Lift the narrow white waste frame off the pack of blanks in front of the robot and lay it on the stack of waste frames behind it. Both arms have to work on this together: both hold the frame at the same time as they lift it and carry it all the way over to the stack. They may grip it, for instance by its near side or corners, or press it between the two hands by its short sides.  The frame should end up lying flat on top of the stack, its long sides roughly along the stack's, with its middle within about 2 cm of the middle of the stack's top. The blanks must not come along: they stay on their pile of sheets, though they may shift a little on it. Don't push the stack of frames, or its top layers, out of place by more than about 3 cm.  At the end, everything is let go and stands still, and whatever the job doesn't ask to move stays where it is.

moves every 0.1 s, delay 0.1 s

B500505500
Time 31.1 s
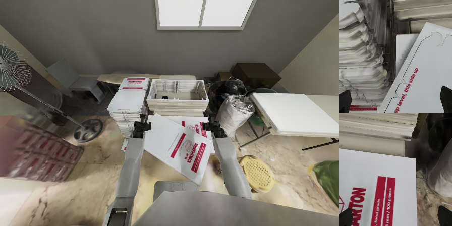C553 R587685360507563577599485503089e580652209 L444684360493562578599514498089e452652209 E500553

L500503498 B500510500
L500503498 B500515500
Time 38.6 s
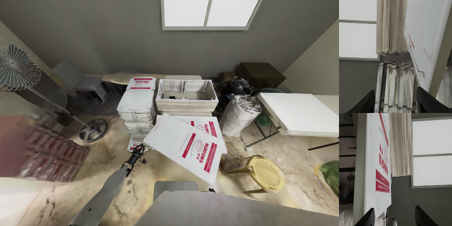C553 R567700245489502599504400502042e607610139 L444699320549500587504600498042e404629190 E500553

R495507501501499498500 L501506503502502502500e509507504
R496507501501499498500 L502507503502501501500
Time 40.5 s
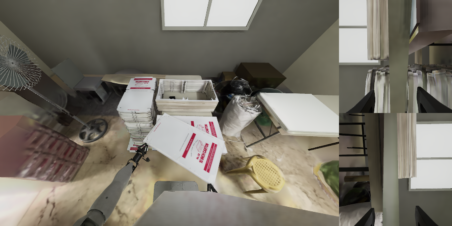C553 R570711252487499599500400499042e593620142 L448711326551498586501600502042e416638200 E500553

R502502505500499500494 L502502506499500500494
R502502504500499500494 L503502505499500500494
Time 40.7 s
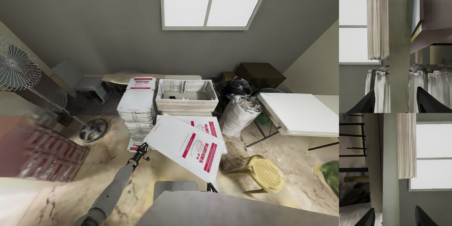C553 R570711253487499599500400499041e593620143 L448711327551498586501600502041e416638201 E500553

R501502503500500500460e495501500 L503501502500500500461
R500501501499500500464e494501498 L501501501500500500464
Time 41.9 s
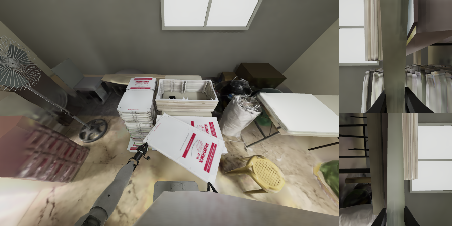C553 R570712254486500599500400500017e592621143 L449712328551500586500600500017e418639201 E500553

R500475500 L500476499
R500464500 L501465499
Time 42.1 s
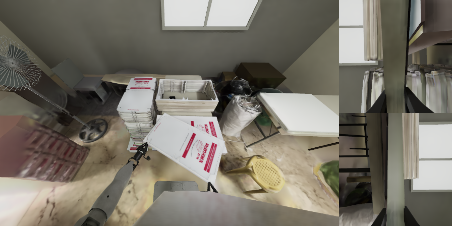C553 R570710254487502599501400502018e592619141 L449711328551502586499600499017e417638200 E500553

R504451504502497500490 L503452495502499499490
R509442509503496500490 L504443493503498498490
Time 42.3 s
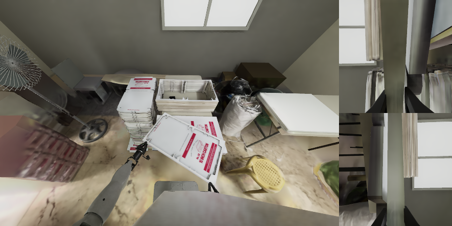C553 R570704254488503599501400503018e594615138 L449704328551503586499600497018e414636196 E500553

R517444516502493499490 L505444488503495498490
R522449521502491500490 L506447485503493499490
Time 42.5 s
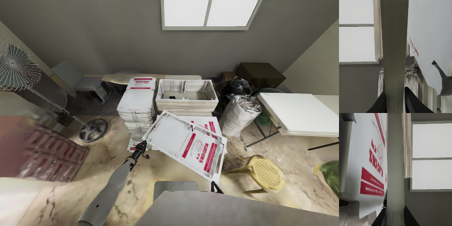C553 R572693256485502599501400502017e599610134 L450694327548502587499600498018e411633189 E500553

R526456527501488500490e556479512 L508454482502491499490
R528459531502488499490e558481519 L510458482502490499490
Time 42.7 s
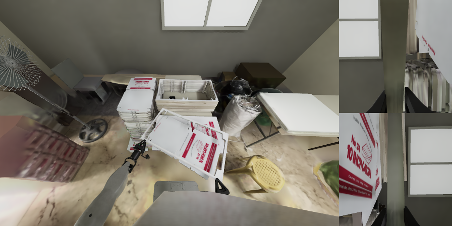C553 R577685260480502598501400502017e607605134 L450685324543502590499600498017e410630182 E500553

R525466532501489499490e551486522 L510467486502491499490
R522470532502490499490 L510472490502493499490
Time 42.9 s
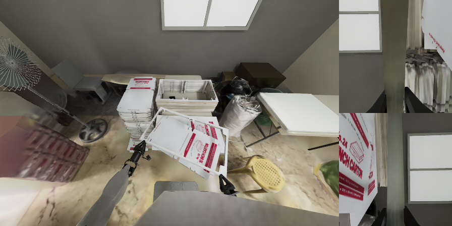C553 R582679265473502596501400503017e616602137 L452679321537503593499600498017e411628176 E500553

R518475529502491500490 L509475493502494499490
R516479529502491500490 L507476495502493500490
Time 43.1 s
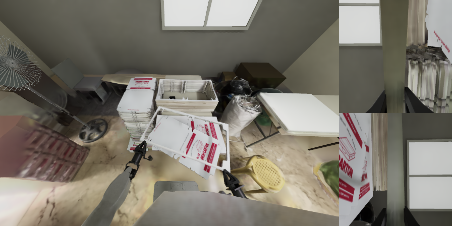C553 R587674271468503595500400503017e624600141 L453676319532502595500600497017e412628172 E500553

R516479531502491499490 L508478496502493499490
R517479533502491499490 L510478496503493499490
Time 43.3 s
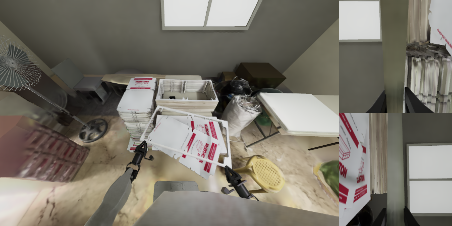C553 R590672276463503593501400503017e629600144 L455673318528503596499600497017e414627169 E500553

R516480535503491500490 L510479498503493499490
R515482535502492500490 L511480500502494499490
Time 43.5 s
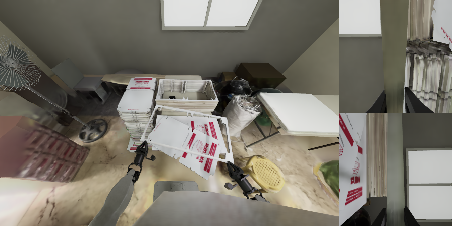C553 R594669282459503591500400503017e634600149 L456670317523502597500600498017e417627167 E500553

R515484535502492500490 L511481501502494499490
R514483536502492500490e515506527 L511482504503494499490
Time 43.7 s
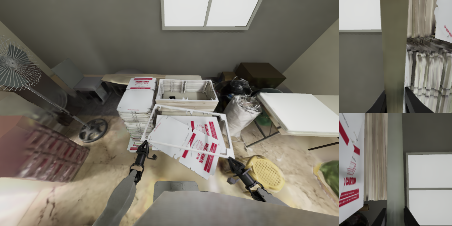C553 R597667288455503589500400503017e637600154 L458667317518503598500600497017e420628165 E500553

R513485535502493500490e512508526 L511484505503495499490
R510487531502494500490 L509485506502496500490
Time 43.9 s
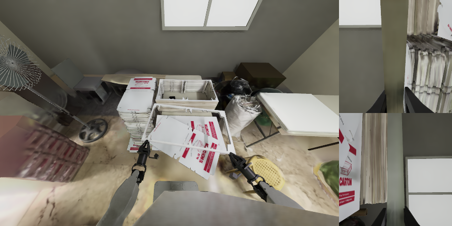C553 R600665294451503587500400503017e640601158 L460666317514503599500600497017e423629164 E500553

R508488525502496500490 L507484507503497500490
R506489521502496500490 L506486507503497500490
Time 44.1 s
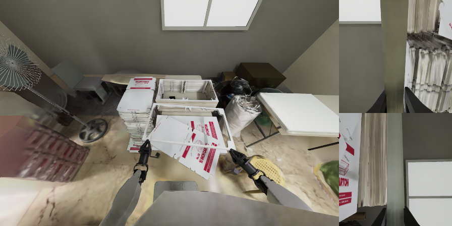C553 R602664299448503585500400503017e642603162 L461665317511503599500600497017e425630164 E500553

R505491517502497500490 L504489507503498500490
R504493515502497500490 L504489506
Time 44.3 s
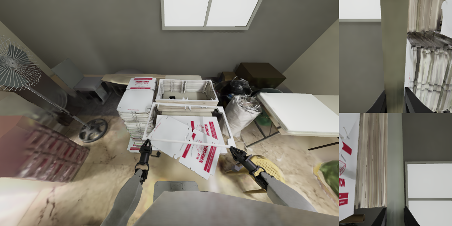C553 R603662303446503584500400503017e643603165 L462664318509503600500600497017e427630164 E500553

R502494512 L503490506502499500490
R502494511 L503491505
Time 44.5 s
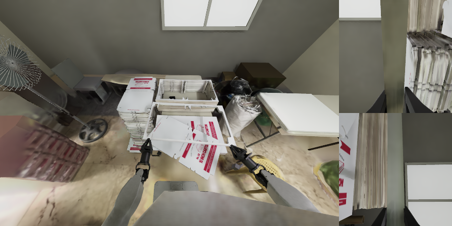C553 R604662305446502584500400503017e644604167 L463663319508503600500600497017e428631165 E500553

R503493510 L503490505
R502493510502498500490 L502491505503499500490
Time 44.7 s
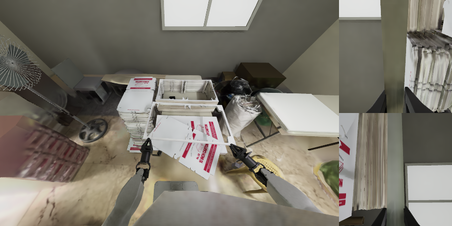C553 R604662306445503583500400503017e644604168 L463663319507503600500600497017e428631165 E500553

R503493510 L502491505
R503493508 L503491504
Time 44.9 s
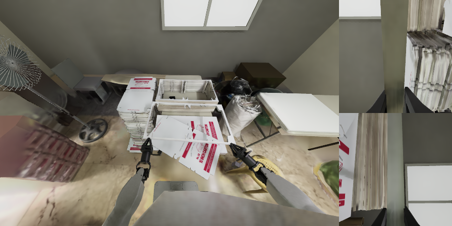C553 R605662308444502583500400503017e644605169 L463663320507503600500600497017e429632165 E500553

R501494505 L501491504
R500495503 L501492503
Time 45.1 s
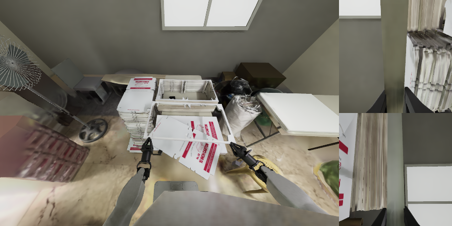C553 R605661308444502583500400503017e645605170 L464662320506502600500600498017e429632165 E500553

R500495503 L500492503
R500495503 L500492503
R500495502 L501493502
R500496502 L501493502
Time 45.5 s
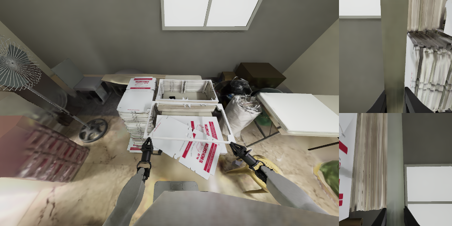C553 R605661309444502583500400502017e645605170 L464662320506502600500600498017e429632166 E500553

R500497501 L501495501
L501496501
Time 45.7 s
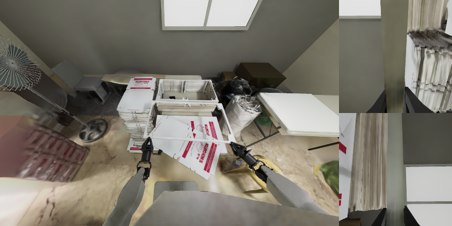C553 R605661309444501583500400502017e645605171 L464661320506501600500600499017e429632166 E500553

L501498500
hold
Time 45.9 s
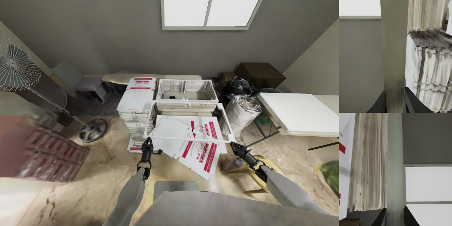C553 R605660309444501583500400501017e645605171 L464661320506501600500600499017e429632166 E500553

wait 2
R501500515 L502499515
R502500529 L503499530
R503500526 L502499527
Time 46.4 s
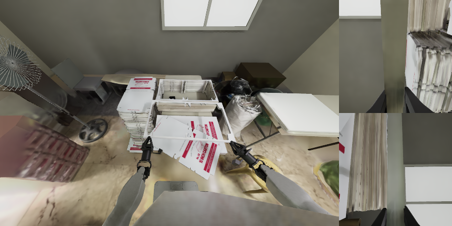C553 R606661312444501583500400501017e645606173 L464661323506501600500600499017e430633168 E500553

R503498528 L502497529
R502501532 L502500531
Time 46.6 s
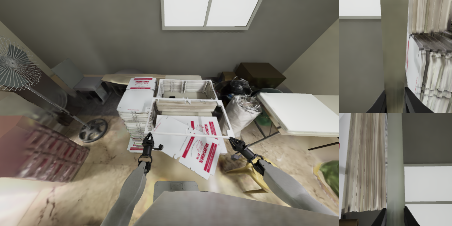C553 R606659318444500583500400500017e645609177 L465659329507499600500600501017e431636173 E500553

R504503538 L502505537
R504499540 L502500541
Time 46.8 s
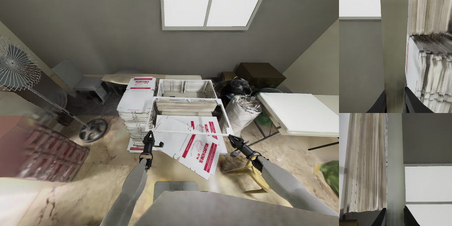C553 R607660324444501583500400501017e645611182 L465661335507501600500600499017e432638178 E500553

R503497541 L502496542
R502501540 L502499540
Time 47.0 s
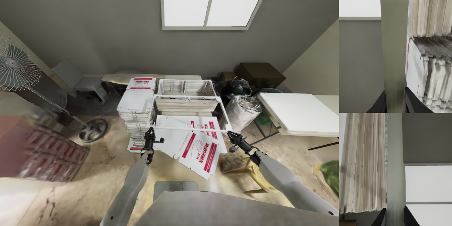C553 R608660331444501583500400501017e644614187 L466661342507500600500600500017e433641185 E500553

R503501540 L502501540
R503501539 L502501540
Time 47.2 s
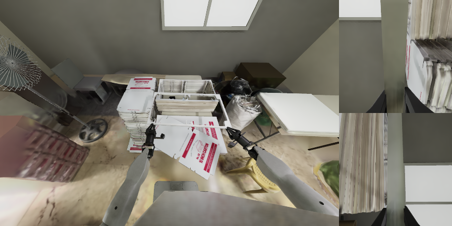C553 R609660339444501583500400501017e643617193 L467661350507500600500600500017e435643192 E500553

R502500539 L501500540e502507539
R502500540 L501499541e502505540
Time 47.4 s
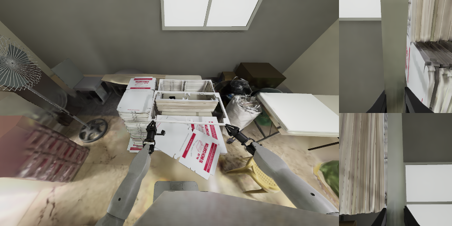C553 R609660346444501583500400501017e641619199 L468661357507500600500600500017e436645198 E500553

R502501541 L500499541
R501501540 L500500541
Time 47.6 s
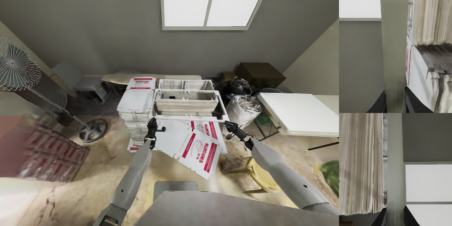C553 R610660353444501583500400501017e640622206 L469661364507500600500600500017e437646206 E500553

R501501540 L501500540
R502501540 L501500541
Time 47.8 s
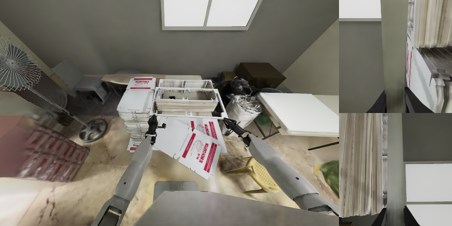C553 R611660360444501583500400501017e637624213 L469661372507500600500600500017e438646213 E500553

R501500540 L501500541
R501500540 L501500541
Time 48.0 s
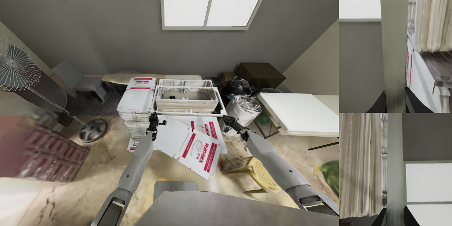C553 R612661367444501583500400501017e635625220 L470661379508500600500600500018e441646220 E500553

R501501541e490499542 L500500540
R501501541e490497543 L500500540
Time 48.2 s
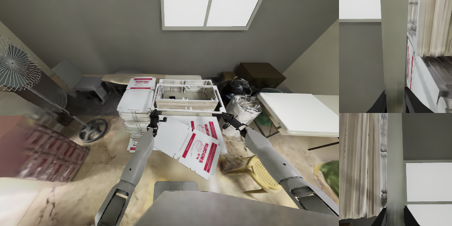C553 R612661375444501583500400501017e633626227 L471662386508500600500600500018e443646227 E500553

R502498542 L500500540
R501499541 L501499541
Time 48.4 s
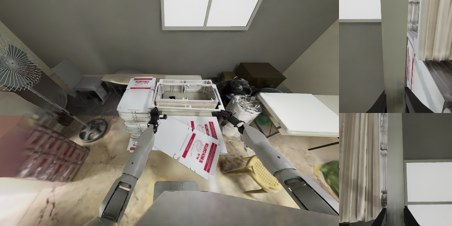C553 R613662382444501583500400501017e631625235 L471662393508500600500600500018e445645234 E500553

R501499541 L501499541
R500501541 L499500541
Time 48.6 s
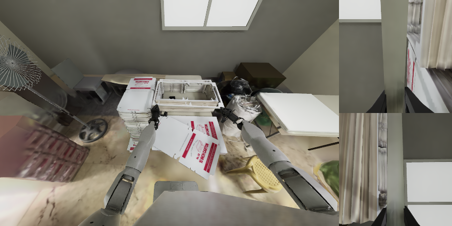C553 R614661389444501583500400501017e628625243 L472662401508500600500600500018e447644241 E500553

R499501541 L499502541e508486543
R500501541e481483551 L500502541
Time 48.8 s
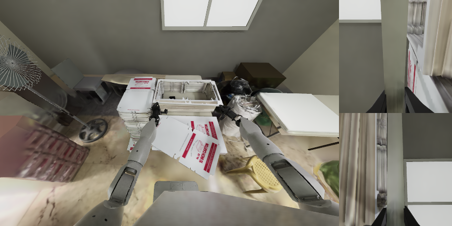C553 R614662397444501583500400501017e625624252 L473663408508500600500600500018e449642249 E500553

R499502540e477479555 L499501541
R500501539e472475558 L500502537
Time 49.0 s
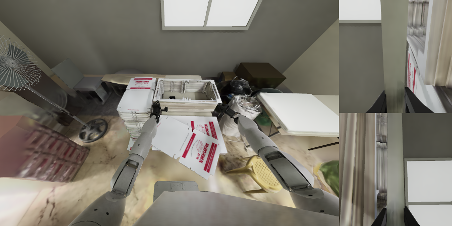C553 R615663403444501583500400501017e621621260 L473664415508500600500600500018e451639257 E500553

R500503536e466472560 L500502532
R499502532e459467565 L498502526
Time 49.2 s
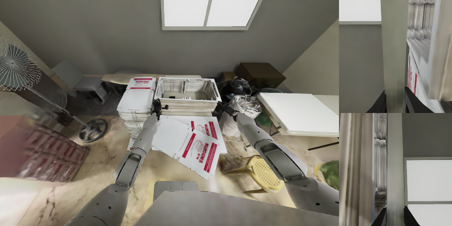C553 R616663409445501583500400500017e617617269 L475664422509500600500600500018e454636264 E500553

R498500525e459467558 L496502517
R496501522e469482544 L495505513
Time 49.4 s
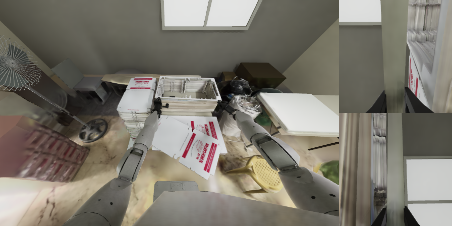C553 R617664412445500583500400500017e613613277 L476664426509499600500600501018e457633268 E500553

R496503519e481496528 L494508510
R495507515 L495510509
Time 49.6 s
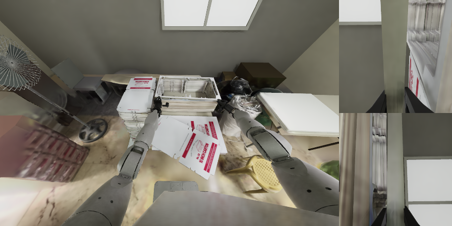C553 R617663416444501583500400501017e608610285 L475664428508500600500600500018e457633271 E500553

R497511509 L497511508
R498512506 L498511507
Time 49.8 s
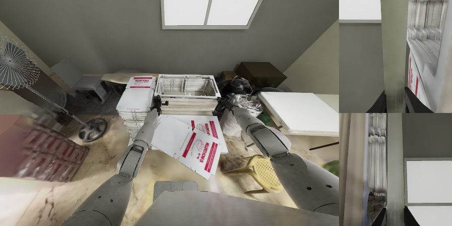C554 R613668417442501582499400500017e606615286 L471669426506499600501600501018e456639268 E500553

R499512504 L497510505
R498512503 L497510503
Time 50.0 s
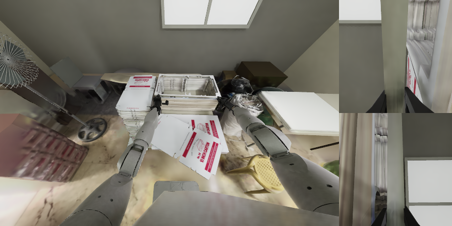C555 R615665411444501583500400501017e605612280 L473666423508500600500600500018e456637264 E500553

R498511502e490500510 L496510502
R498506502 L496507501
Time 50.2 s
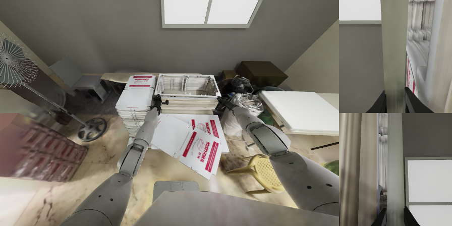C555 R615665411444501583500400501017e604611281 L473666423508500600500600500018e456637265 E500553

R497504502 L496504501
R498503501 L497502501
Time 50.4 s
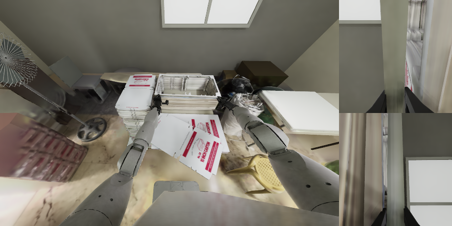C553 R610662420443501582500400501017e600607291 L469663429507500600500600500018e453634271 E500553

R497502501 L496501501
R497502501 L496501501
R497502501 L496501501
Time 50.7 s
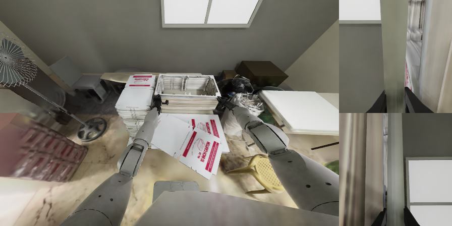C553 R610662420443501582500400501017e600607291 L468663429506500600500600500018e453634271 E500553

R498503500 L498501501
R499503500 L498501500
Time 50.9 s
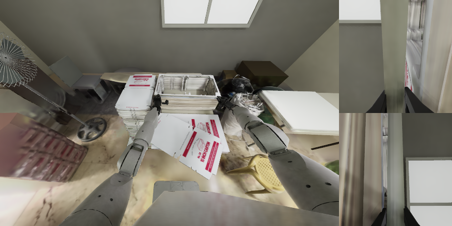C553 R610662420443501582500400501017e600607290 L468663429506500600500600500018e453634271 E500553

R500503500e497498501
R500502500
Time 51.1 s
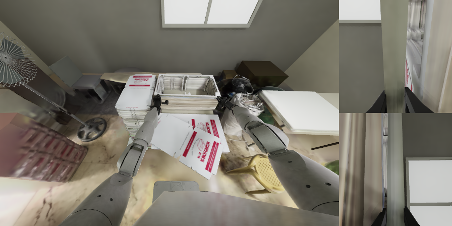C553 R610662420443501582500400501017e600607291 L468663429506500600500600500018e453634271 E500553

hold
R500502500
